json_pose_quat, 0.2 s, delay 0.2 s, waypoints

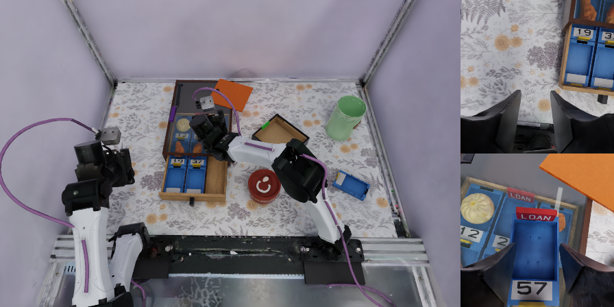R 421 95 122, 89 15 -42, 21 -97 10, 57. L 184 335 220, 71 6 -71, 10 -100 1, 38. Camera -174 -3 966, 49 3 -87, 1 -100 -2
{"right": {"position": [0.421, 0.095, 0.122], "rotation": [0.017, -0.835, -0.116, -0.537], "gripper": 0.057}, "left": {"position": [0.184, 0.335, 0.220], "rotation": [0.013, -0.922, -0.046, -0.383], "gripper": 0.038}}

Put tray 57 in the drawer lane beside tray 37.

{"right": {"position": [0.386, 0.089, 0.155], "rotation": [0.035, -0.899, -0.091, -0.426], "gripper": 0.054}, "left": {"position": [0.184, 0.335, 0.221], "rotation": [0.015, -0.923, -0.045, -0.382]}}
